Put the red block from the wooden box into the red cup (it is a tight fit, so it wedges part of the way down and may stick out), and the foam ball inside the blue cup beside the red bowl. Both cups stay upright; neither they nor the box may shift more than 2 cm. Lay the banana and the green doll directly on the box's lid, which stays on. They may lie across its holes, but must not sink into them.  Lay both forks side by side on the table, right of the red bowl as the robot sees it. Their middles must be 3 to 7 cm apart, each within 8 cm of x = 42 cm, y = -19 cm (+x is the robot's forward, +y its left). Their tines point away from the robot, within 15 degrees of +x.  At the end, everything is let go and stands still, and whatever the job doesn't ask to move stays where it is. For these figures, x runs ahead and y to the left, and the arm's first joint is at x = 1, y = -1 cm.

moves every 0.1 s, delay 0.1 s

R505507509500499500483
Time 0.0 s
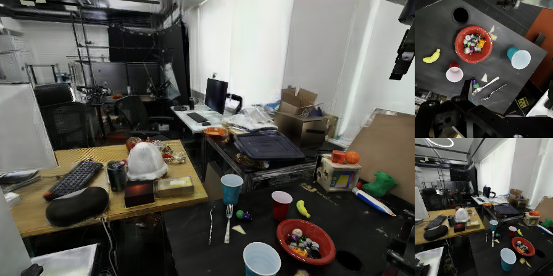C519 R604508367481598492437482425089e679438270

R510514518500499499483
R520528537501498499487
R528540554502496498500
R535550566502495497500
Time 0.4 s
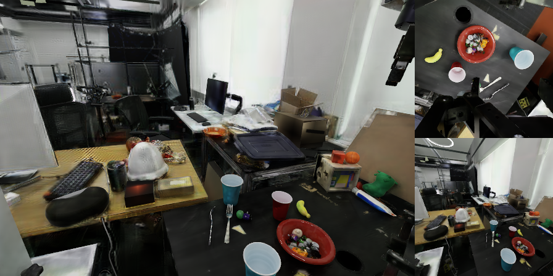C519 R606511371481598492437482424072e678436273

R539555572501494496500
R541556574501493495500
R541554577502493494500
R541553579502492493500
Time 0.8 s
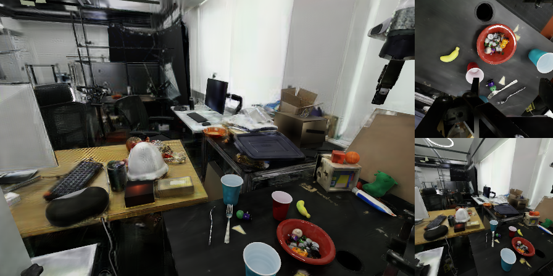C519 R616527389482598493440483422072e670430287

R541553580502492493500
R540553580502491493500
R537554581502491494500
R535554581502491494500
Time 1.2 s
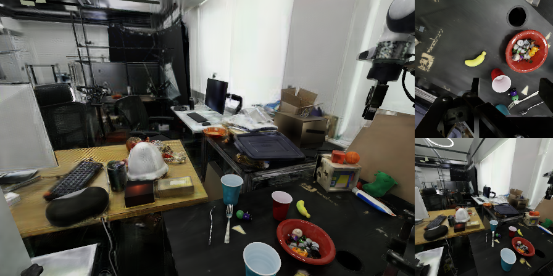C519 R629543409488599494445488417072e657427307

R535555582503491494500
R535556583503491494500
R537556583503491494500
R540557584502491494500
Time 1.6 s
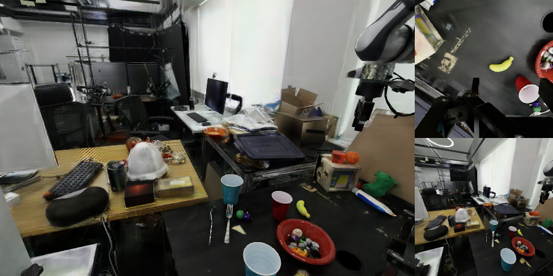C519 R639558429492600496451492413072e641432330

R539558584502492495500
R537558584502492496500
R536559584503492497500
R533557582503493498500
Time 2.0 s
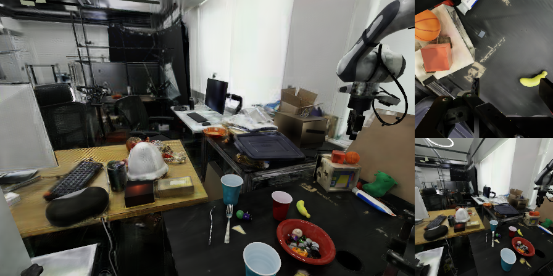C519 R652573450498600497457496410072e632446352

R531554580503494499500
R524544567503495500500
R517535555502496501500
R508520537501497502500
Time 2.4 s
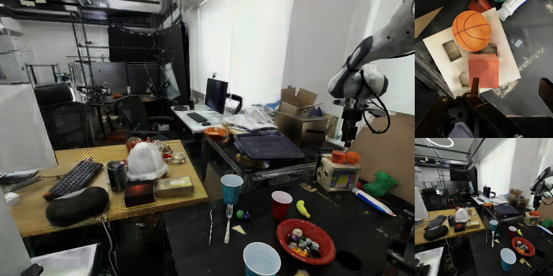C519 R661587467502600499461500408072e633462368

R500508524500497503500
R496500515500498504500
R494496509500499504500
R494495506500499504500
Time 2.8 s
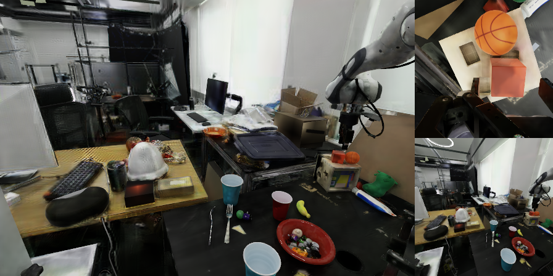C519 R665593474504600500463501407072e635471373

R495496504500499504500
R497498503500499504500
R499499502
hold
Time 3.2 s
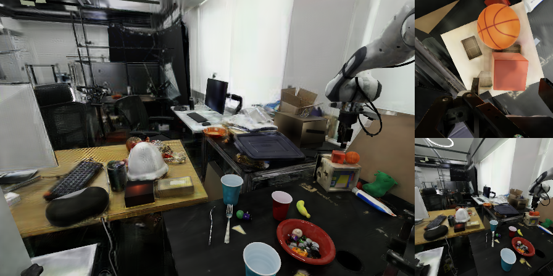C519 R663592476501600500463501407072e636472373

hold
hold
R498500499
hold
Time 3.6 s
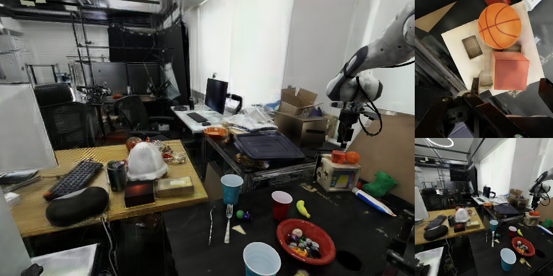C519 R664592476499600500464500407072e637472373

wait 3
R499508497500501499500
R498515495
R498523494500502499500
R498529494
